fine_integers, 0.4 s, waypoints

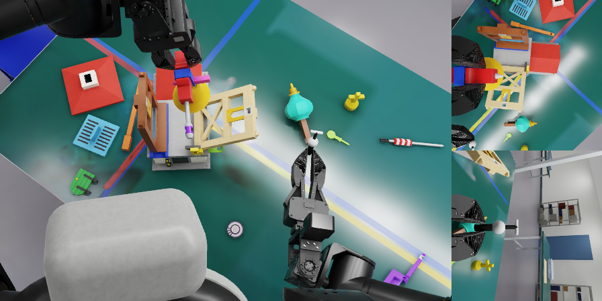R 357 -276 201, 98 -9 -18, -10 -99 -7, 10. L 449 -10 408, 8 -12 -99, 16 -98 13, 22. Camera 78 -111 1114, 29 2 -96, 6 -100 0
35736,-27581,20074,23959,-1910,20031,1035,44882,-982,40780,30064,2572,1116,2196

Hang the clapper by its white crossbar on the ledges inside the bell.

41006,-12008,22056,20667,1273,24119,0,45005,-952,40944,30092,2583,1207,0
